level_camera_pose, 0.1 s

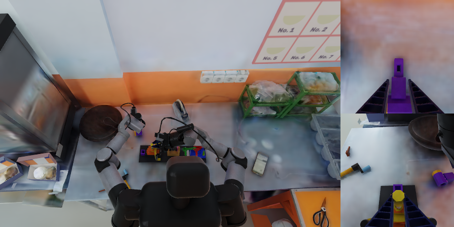R -105 1152 478, -86 50 0, 0 0 100, 17. L -233 1259 680, -8 87 48, 99 0 16, 32. Camera 1320, 1 85 53, 100 -1 0
R474788370414550500500500600017 L442815420492587548599500516032

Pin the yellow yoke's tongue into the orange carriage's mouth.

R474790370414550500500500600000 L442815420492587548599500516033
